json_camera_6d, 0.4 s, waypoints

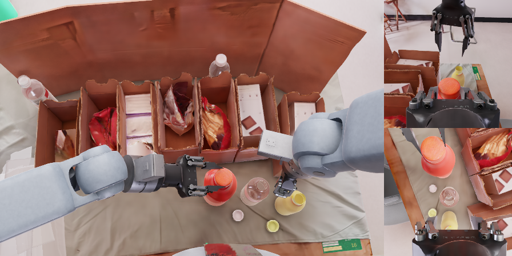R 207 118 859, -1 31 95, 27 -91 30, 65. L 68 117 853, 81 11 57, 7 95 -29, 42. Camera 1172, 0 -31 -95
{"right": {"position": [0.207, 0.118, 0.859], "rotation": [-0.962, -0.262, 0.079, 0.274, -0.914, 0.299], "gripper": 0.065}, "left": {"position": [0.068, 0.117, 0.853], "rotation": [0.579, -0.278, -0.767, 0.073, 0.954, -0.292], "gripper": 0.042}}

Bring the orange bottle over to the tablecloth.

{"right": {"position": [0.207, 0.118, 0.859], "rotation": [-0.962, -0.260, 0.080, 0.272, -0.915, 0.298], "gripper": 0.065}, "left": {"position": [0.071, 0.137, 0.883], "rotation": [0.576, -0.297, -0.762, 0.070, 0.946, -0.317], "gripper": 0.000}}
